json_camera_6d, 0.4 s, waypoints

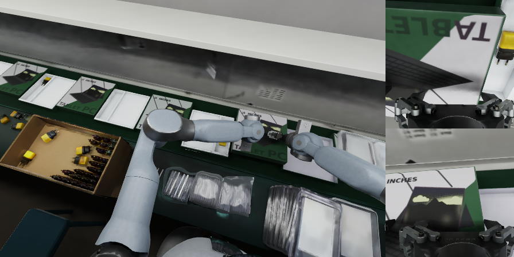R 449 39 961, 8 -7 99, 96 27 -5, 103. L 286 -1 984, 22 -4 97, -97 -15 21, 103. Camera 932, 0 -52 -85
{"right": {"position": [0.449, 0.039, 0.961], "rotation": [0.266, -0.960, -0.088, 0.961, 0.271, -0.055], "gripper": 0.103}, "left": {"position": [0.286, -0.001, 0.984], "rotation": [-0.137, 0.988, 0.067, -0.965, -0.149, 0.214], "gripper": 0.103}}

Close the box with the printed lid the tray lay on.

{"right": {"position": [0.413, 0.030, 0.959], "rotation": [0.267, -0.961, -0.076, 0.962, 0.270, -0.030], "gripper": 0.103}, "left": {"position": [0.268, -0.005, 0.976], "rotation": [-0.140, 0.988, 0.064, -0.961, -0.151, 0.230], "gripper": 0.103}}
